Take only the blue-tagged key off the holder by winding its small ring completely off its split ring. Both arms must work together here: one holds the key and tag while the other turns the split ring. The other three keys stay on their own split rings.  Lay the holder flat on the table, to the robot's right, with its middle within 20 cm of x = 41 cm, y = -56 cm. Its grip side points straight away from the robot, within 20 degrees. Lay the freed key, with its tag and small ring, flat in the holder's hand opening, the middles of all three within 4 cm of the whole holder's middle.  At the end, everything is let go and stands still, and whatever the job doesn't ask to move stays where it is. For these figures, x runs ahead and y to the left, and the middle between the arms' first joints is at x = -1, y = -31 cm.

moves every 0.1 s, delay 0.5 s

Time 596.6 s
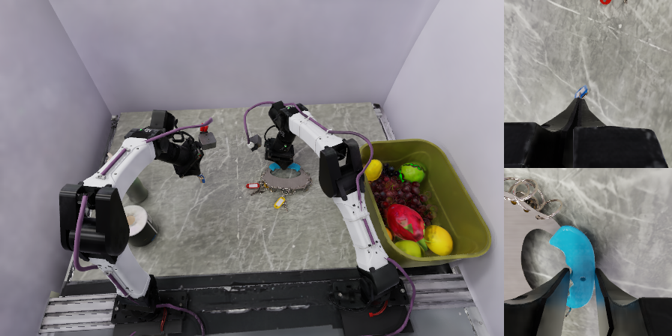C556 R522717402474597497498503600027 L453687376558577527543499410002

R525488499
R520487503
R516489505
R513492506
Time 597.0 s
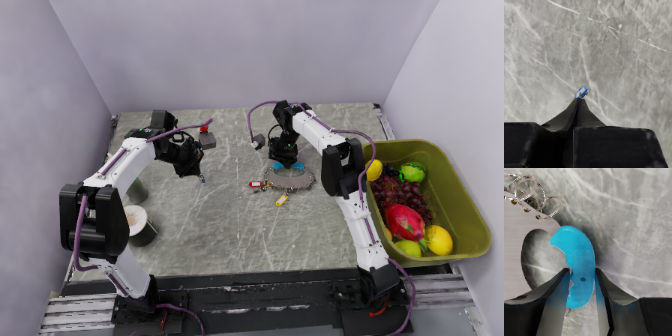C556 R528718403475597496499504600027 L453687376558577527543499410002

R511494508
R508496509
R505497509
R503499507
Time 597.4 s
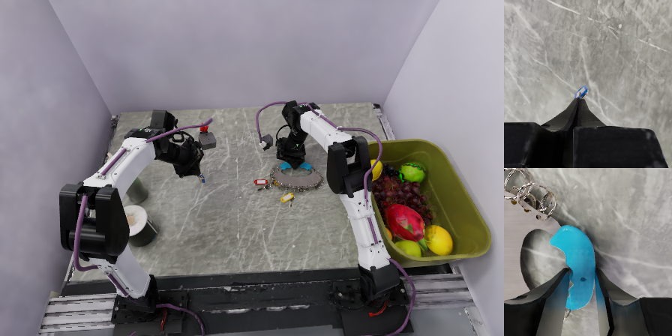C556 R533719404475597496499504600027 L453687376558577527543499410002

R502500506
R502500507
R502501507
R502501507
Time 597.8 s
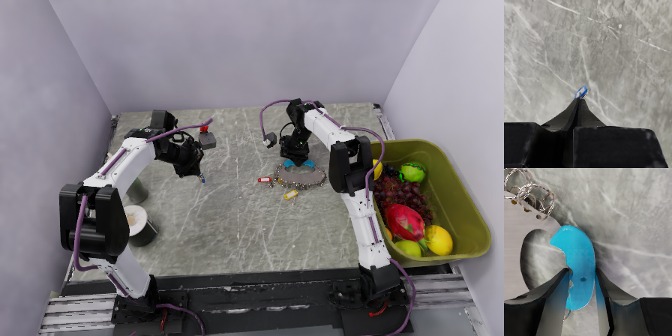C556 R536718407475597497498502600028 L453687376558577527543499410002

R502501504
R502501502
hold
hold
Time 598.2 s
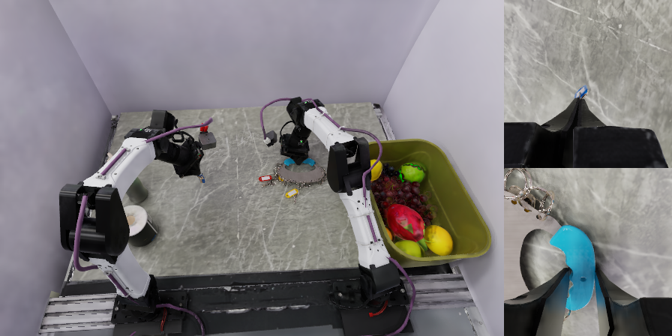C556 R536719409475597497498502600028 L453687376558577527543499410002

hold
hold
hold
hold
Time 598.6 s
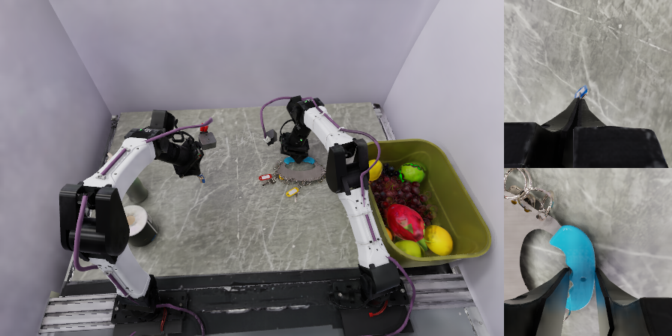C556 R536719410475597497498502600028 L453687376558577527543499410002

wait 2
R499500500
R496499501
R492499501
R488498501
R485498500
R482498499
R483498498
R481499497
R479500496
